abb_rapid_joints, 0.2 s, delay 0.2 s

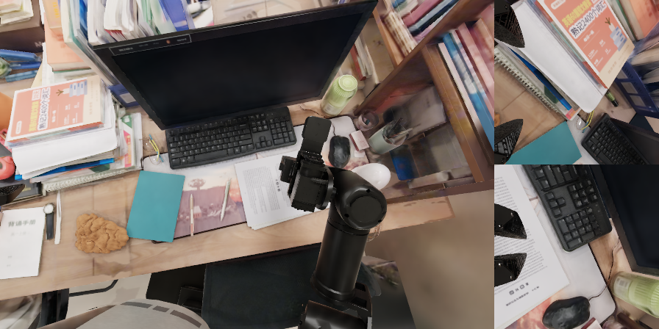R joints -15 -14 -3 -107 -102 86 -88, 453 -230 130, 45 -3 -89, -6 -100 0, 19. L joints 30 28 46 -146 -30 74 -94, 267 445 234, 50 -22 -83, -38 -92 2, 92. Camera 250 -125 780, 25 4 -97, 18 -98 1
T_ROB_R: MoveAbsJ [-14.8,-14.3,-3.0,-107.3,-102.2,85.6,-87.9], vmax, fine, tool0;
T_ROB_R: g_MoveTo 18.9;
T_ROB_L: MoveAbsJ [30.0,27.6,45.8,-145.8,-29.8,74.3,-93.9], vmax, fine, tool0;
T_ROB_L: g_MoveTo 92.4;

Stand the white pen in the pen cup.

T_ROB_R: MoveAbsJ [-35.9,-33.8,48.7,-102.6,-128.6,42.5,-89.9], vmax, fine, tool0;
T_ROB_R: g_MoveTo 25.8;
